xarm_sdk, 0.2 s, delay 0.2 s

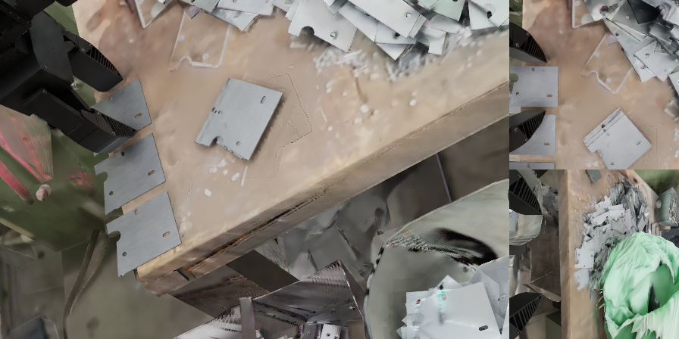R 374 -235 117, 81 11 -58, 13 -99 0, 94. L 614 188 9, 2 -12 -99, -98 -17 0, 64. Camera 72 -243 702, 49 34 -80, -12 -88 -45
right.set_servo_cartesian([373.8, -234.7, 116.5, 179.6, -54.5, 8.0])
right.set_gripper_position(850)
left.set_servo_cartesian([613.7, 188.2, 9.2, -179.8, -7.2, -80.1])
left.set_gripper_position(577)

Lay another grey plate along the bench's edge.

left.set_servo_cartesian([610.3, 182.4, 12.9, -179.8, -7.1, -77.7])
left.set_gripper_position(610)
